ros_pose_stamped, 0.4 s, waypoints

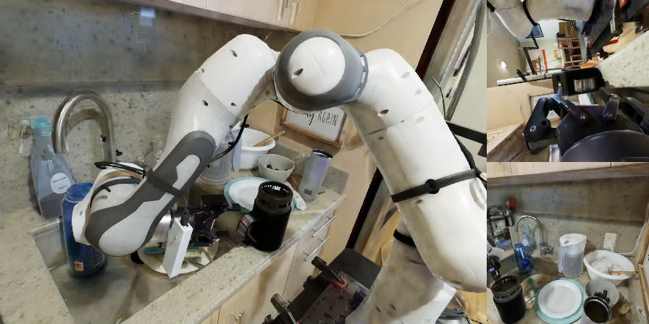R 374 97 271, -40 -90 -15, 16 10 -98, 88. Camera 30 502 687, 59 -69 -42, -71 -69 13
pose: {position: {x: 0.3741, y: 0.0970, z: 0.2705}, orientation: {x: -0.197, y: -0.733, z: 0.643, w: 0.102}}
gripper: {position: 0.0878}

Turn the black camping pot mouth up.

pose: {position: {x: 0.3761, y: 0.1053, z: 0.2537}, orientation: {x: -0.134, y: -0.732, z: 0.657, w: 0.122}}
gripper: {position: 0.0874}
